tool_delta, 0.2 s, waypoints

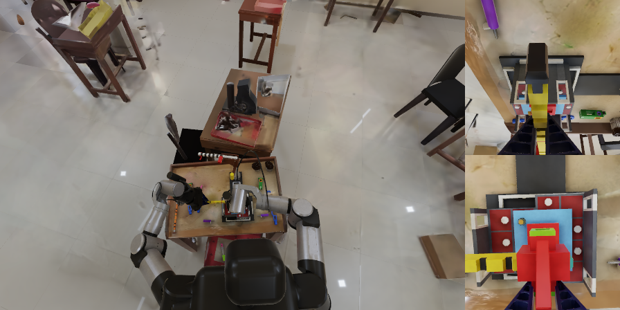R 8 1185 362, -2 96 27, 100 1 4, 20. L -162 1187 376, 48 88 2, -5 1 100, 10. Camera 1338, -2 87 50, 100 2 0

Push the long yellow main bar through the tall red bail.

R500500500500500500480 L495500503500500500490
